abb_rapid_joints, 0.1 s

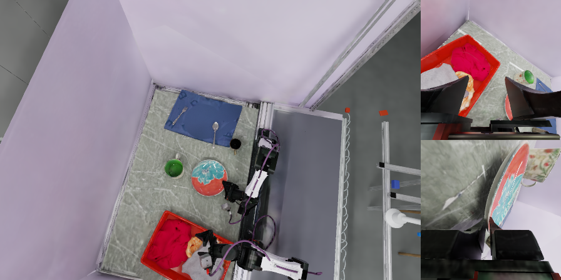R joints 82 121 71 -42 58 4, 189 -12 29, 84 -15 -53, 52 -11 85, 8. L joints -5 39 51 -31 -17 -31, 261 310 285, 93 20 -31, 32 -86 40, 87. Camera 238 148 1460, 6 -27 -96, -98 -20 0
T_ROB_R: MoveAbsJ [81.7,121.2,71.2,-42.1,57.9,3.9], vmax, fine, tool0;
T_ROB_R: g_MoveTo 8.4;
T_ROB_L: MoveAbsJ [-5.3,39.1,50.8,-31.0,-16.9,-30.5], vmax, fine, tool0;
T_ROB_L: g_MoveTo 87.2;

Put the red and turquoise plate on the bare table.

T_ROB_R: MoveAbsJ [81.7,121.7,70.7,-41.7,57.3,3.6], vmax, fine, tool0;
T_ROB_R: g_MoveTo 0.0;
